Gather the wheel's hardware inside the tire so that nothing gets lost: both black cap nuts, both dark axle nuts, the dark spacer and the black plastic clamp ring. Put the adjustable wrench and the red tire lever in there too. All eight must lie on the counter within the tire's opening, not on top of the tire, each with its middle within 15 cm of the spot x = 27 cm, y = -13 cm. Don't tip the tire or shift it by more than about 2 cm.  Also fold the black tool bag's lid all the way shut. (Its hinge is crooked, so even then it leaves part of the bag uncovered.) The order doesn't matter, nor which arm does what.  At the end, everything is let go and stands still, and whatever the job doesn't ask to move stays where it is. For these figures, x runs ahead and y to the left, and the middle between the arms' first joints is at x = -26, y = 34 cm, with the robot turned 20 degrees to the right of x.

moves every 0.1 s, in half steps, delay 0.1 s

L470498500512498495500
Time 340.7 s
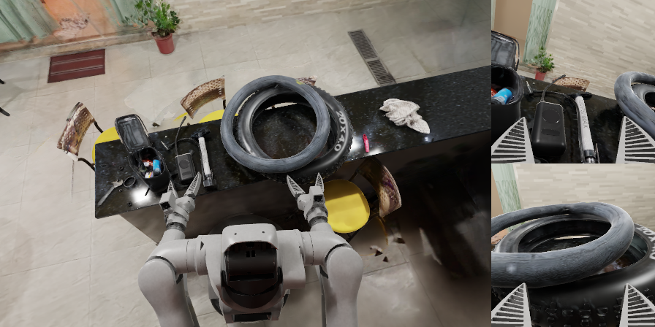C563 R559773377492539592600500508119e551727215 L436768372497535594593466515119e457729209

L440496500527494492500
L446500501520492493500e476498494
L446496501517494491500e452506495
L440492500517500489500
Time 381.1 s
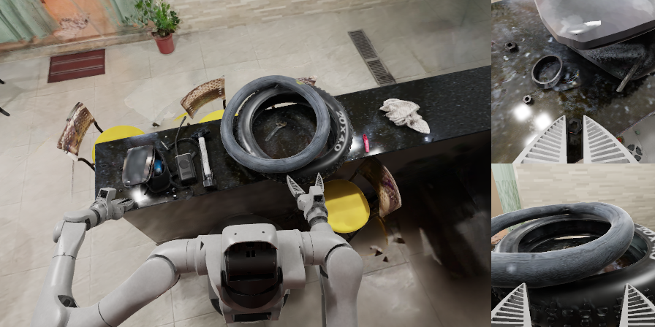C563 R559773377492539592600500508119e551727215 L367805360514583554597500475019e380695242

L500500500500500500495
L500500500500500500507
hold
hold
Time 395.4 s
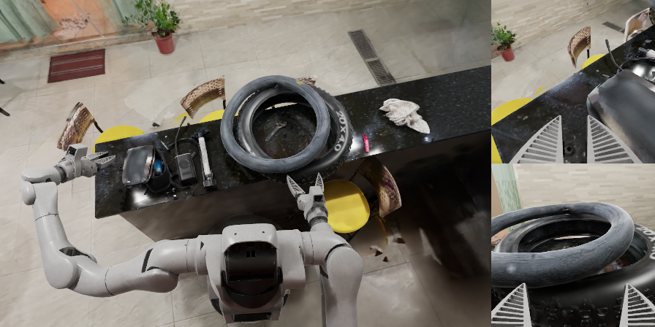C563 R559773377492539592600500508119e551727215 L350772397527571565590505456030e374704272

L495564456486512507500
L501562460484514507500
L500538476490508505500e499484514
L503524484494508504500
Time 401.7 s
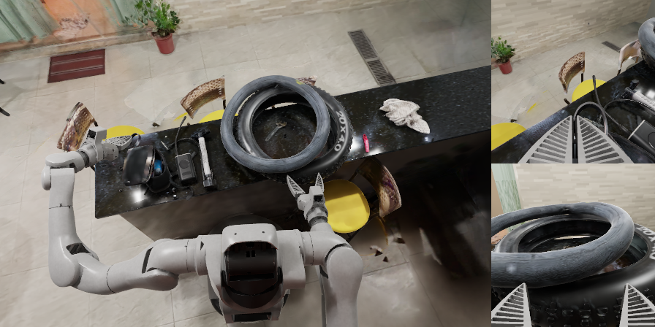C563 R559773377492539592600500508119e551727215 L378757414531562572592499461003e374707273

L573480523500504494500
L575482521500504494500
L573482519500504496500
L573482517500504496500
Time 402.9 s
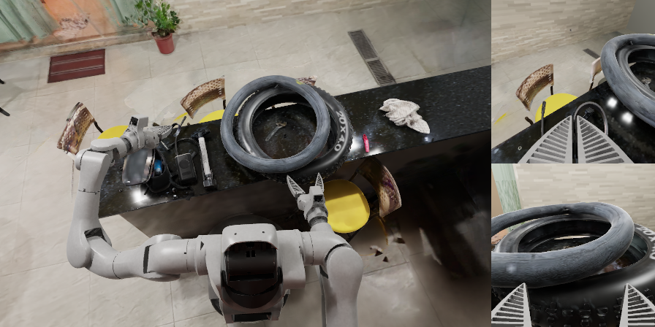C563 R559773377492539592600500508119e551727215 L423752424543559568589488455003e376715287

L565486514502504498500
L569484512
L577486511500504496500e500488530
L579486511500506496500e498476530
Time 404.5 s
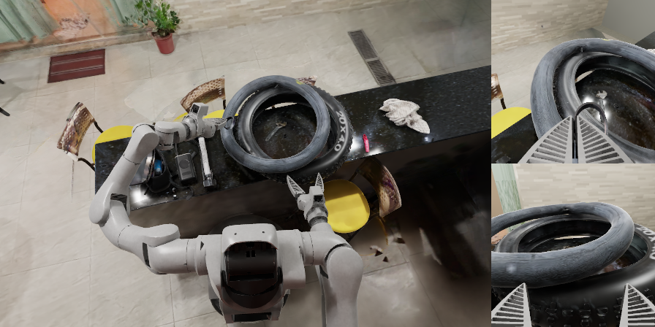C563 R559773377492539592600500508119e551727215 L478753433552561560582484445003e384713320

L573514513496508504500e531488556
L571520513496508506500e532482556
L565512520498506504500
L567518516498506504500
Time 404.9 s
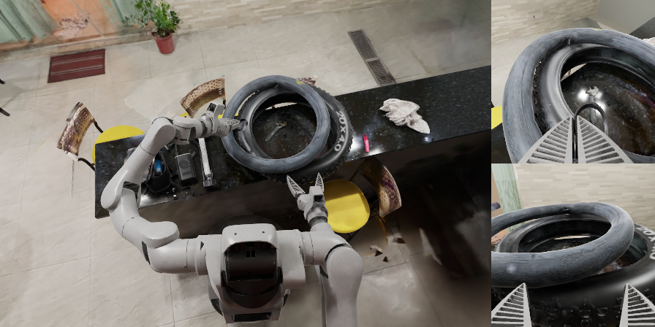C563 R559773377492539592600500508119e551727215 L494759436553565554579484441003e392712332

L565530512496506508500
L566532508496506508500e545482551
L564532508496508508500e543476547
L557528514497506508500
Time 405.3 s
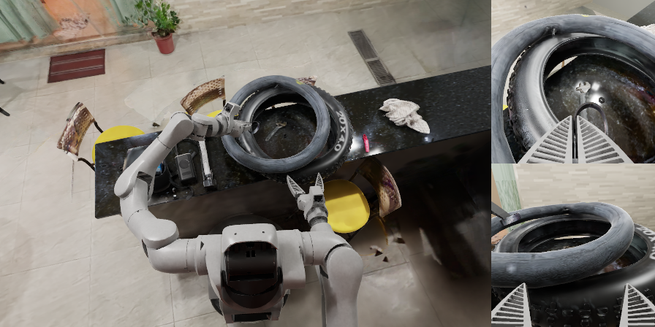C563 R559773377492539592600500508119e551727215 L506767437551570549578487439003e402712342

L561532510497508510500
L562540504495508510500
L560542502495508510500
L558546500495508510500e558472538
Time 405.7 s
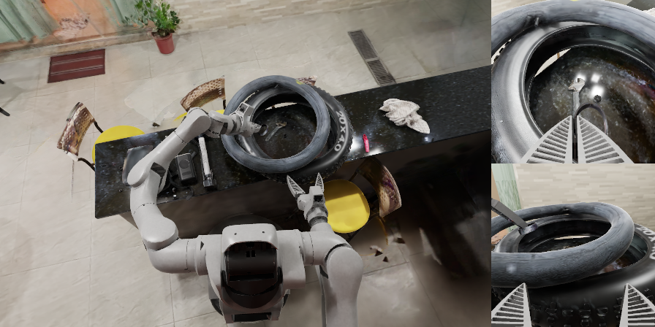C563 R559773377492539592600500508119e551727215 L516774439549574546576490436003e411709349

L556548498495510512500e560468536
L552538509497508510500
L554542505497508510500
L552550497495508510500
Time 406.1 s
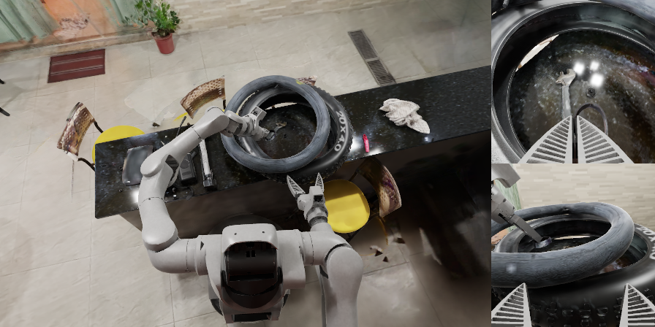C563 R559773377492539592600500508119e551727215 L526787439544580540572495431003e425705356

L548546497497508510500
L540540499497508508500
L534532498498506506500
L526524500500504506500
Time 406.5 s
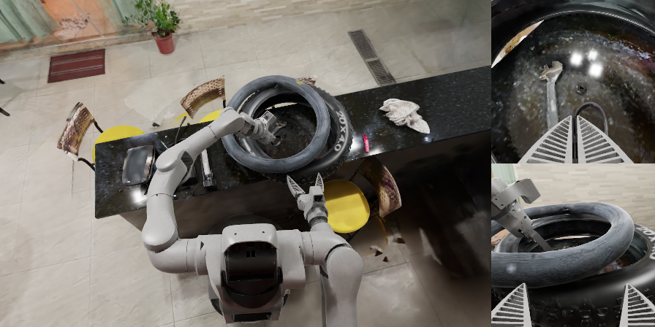C563 R559773377492539592600500508119e551727215 L534797439541584536569498428003e436704359

L522520497
L518516497500504502500
L514516497498504502500e526484504
L512510499e524482504
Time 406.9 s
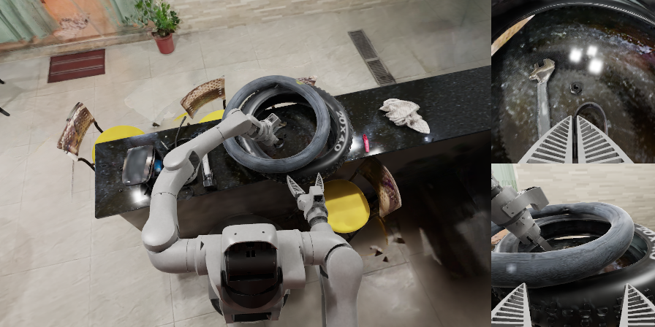C563 R559773377492539592600500508119e551727215 L537801438539585535567499426003e442703360

L512502503500500502500
L510504499
L510508495
L506510496500502502500
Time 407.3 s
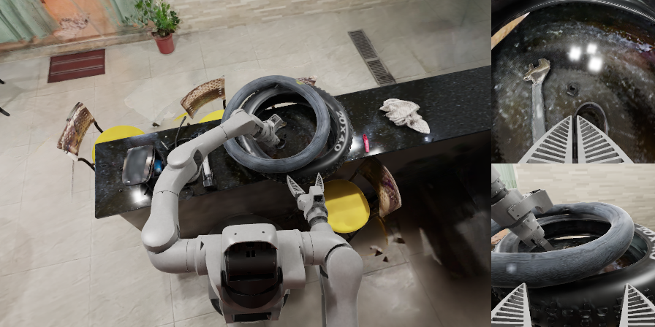C563 R559773377492539592600500508119e551727215 L539802438538586535567500426003e446701360

L504508498500502502516
L502504498500502500516
L500500500500500500511
hold
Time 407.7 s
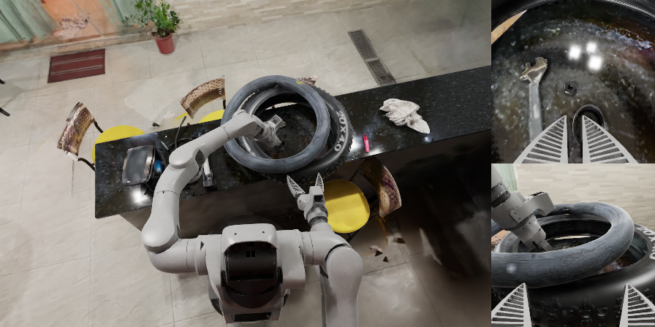C563 R559773377492539592600500508119e551727215 L539803438538586535567501425017e447701360

hold
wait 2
L488468503498488494500
L476436506499476486500
L447418509501470482500
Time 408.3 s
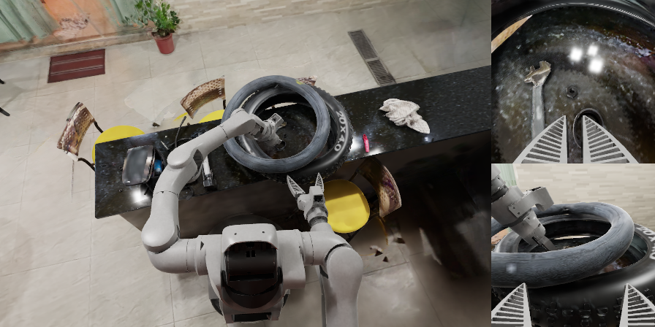C563 R559773377492539592600500508119e551727215 L539798439539584537571498429018e443702359

L430416504501470480500
L414420503501472478500
L406428500502474476500
L402434498502478476500
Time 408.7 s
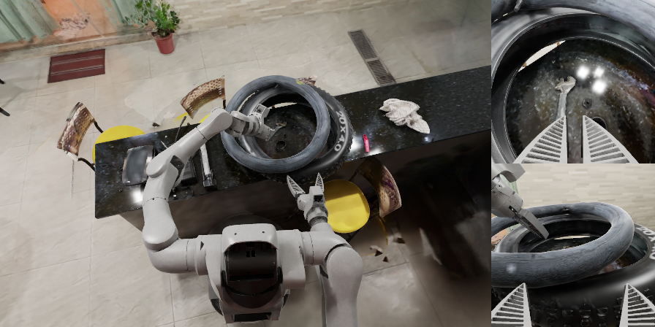C563 R559773377492539592600500508119e551727215 L524777440545576547583484446018e420709353

L402438496501482478500
L400442494503484480500
L400446492503484482500
L411460488503488484500
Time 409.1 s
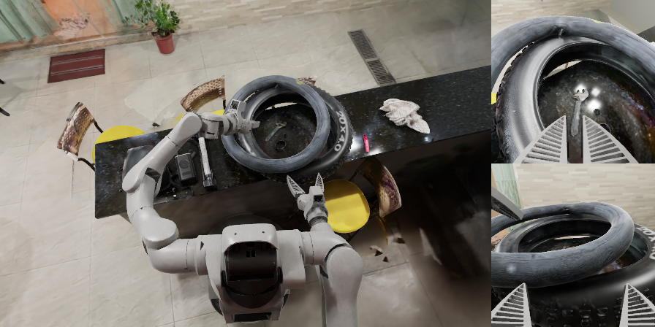C563 R559773377492539592600500508119e551727215 L509764439550569553585474454018e403713343

L423468489503492488500
L431472486503492488500
L431474488505492490500e452506437
L427482485503494490500
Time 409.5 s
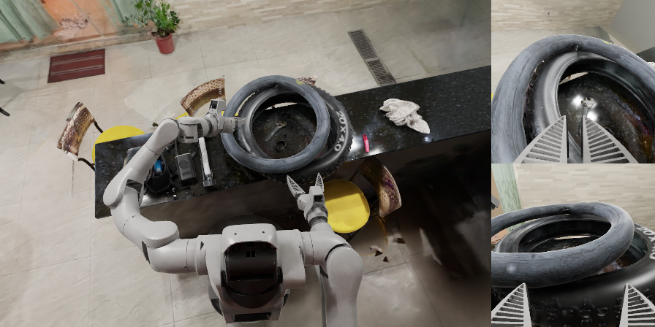C563 R559773377492539592600500508119e551727215 L492754437553561559585466459018e390712329

L429488481501494490500
L425494485501492492500
L425500487503492492500
L425504487502492494500
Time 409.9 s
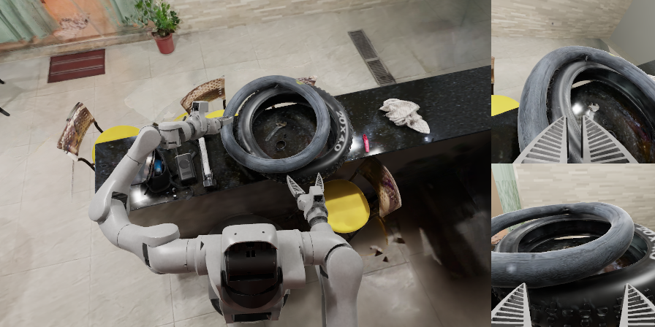C563 R559773377492539592600500508119e551727215 L478751435555556562584461462018e382711317

L420512491500492496500
L420514495500494496500
L420516497500492496500e483494449
L418520499500492498504e487498451
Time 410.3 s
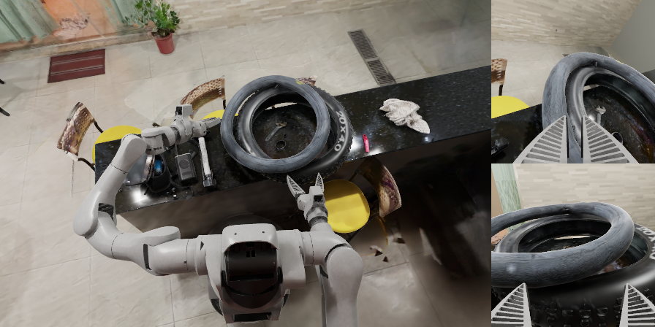C563 R559773377492539592600500508119e551727215 L466750434554553565584458464018e377708307

L424530493498494498500
L422528493500496498500
L420522497502496500500
L420524497502496502500e496514466
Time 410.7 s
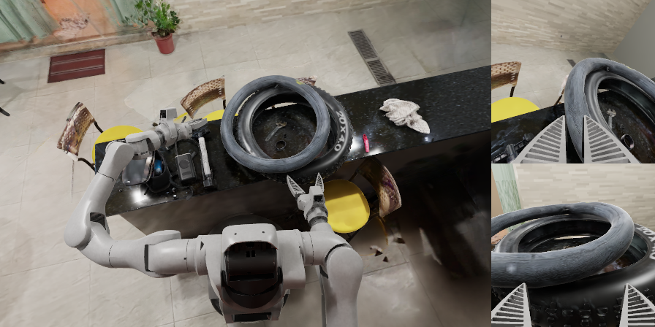C563 R559773377492539592600500508119e551727215 L449753434553551568584457467021e375706298

L420522497e500526468
L433534486498498500500
L429528485502498502500
L425524487e500514470
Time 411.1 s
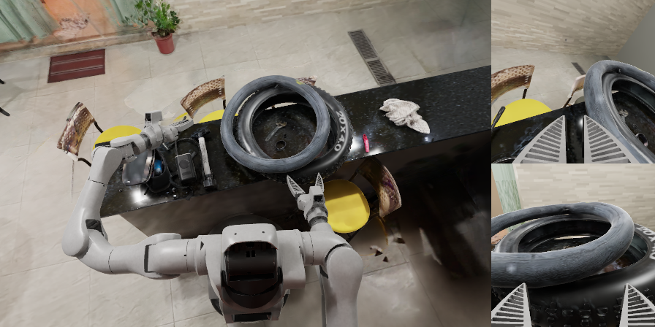C563 R559773377492539592600500508119e551727215 L436755433551550570585459467021e375707292

L425526485502498504505e500522472
L433524482500498502505
L433526480500498502500
L427522479502498504500
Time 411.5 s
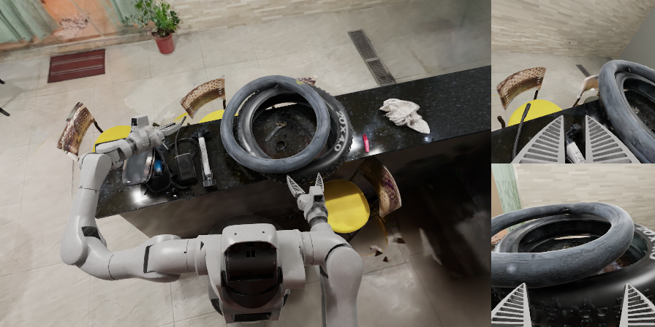C563 R559773377492539592600500508119e551727215 L421757431549549572586462467025e375709287

L427522477500498506500e502514476
L429524475500498506500e501518478
L433518476500496504500
L432520474498496504500
